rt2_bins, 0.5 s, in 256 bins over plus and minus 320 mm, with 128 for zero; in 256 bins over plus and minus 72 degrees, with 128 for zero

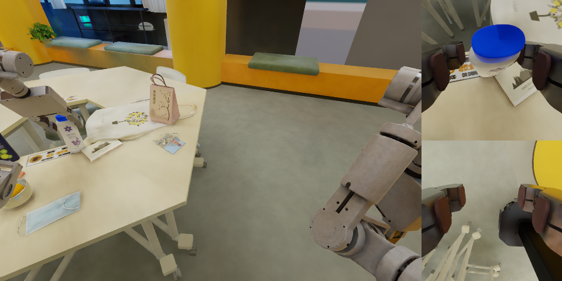R 360 -441 63, 1 0 -100, -100 -1 -1, 101. L 839 679 141, 51 14 -85, 26 -97 0, 100. Base. Camera 60 0 677, 78 1 -63, 0 -100 -1

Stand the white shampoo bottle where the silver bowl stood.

0 128 128 128 128 128 128 0 126 127 128 127 129 134 3 128 128 128
